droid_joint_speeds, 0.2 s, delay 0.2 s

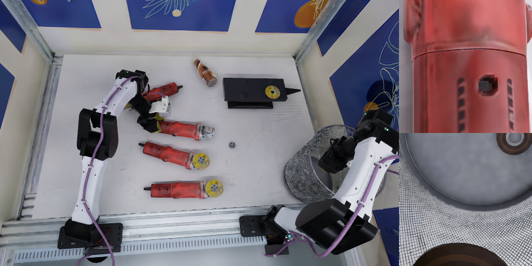R joints -40 80 81 -83 2 95, 186 -474 210, 7 -10 -99, -70 71 -12, 42. L joints -16 148 126 -81 39 86, 399 80 33, -35 -55 -76, -94 20 28, 50. Camera -18 23 925, 39 -10 -91, -6 -99 9

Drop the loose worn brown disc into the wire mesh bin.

[0.01, 0.02, -0.11, 0.11, 0.00, 0.02, 0.61, 0.00, 0.00, 0.00, 0.00, 0.00, 0.00, 0.91]
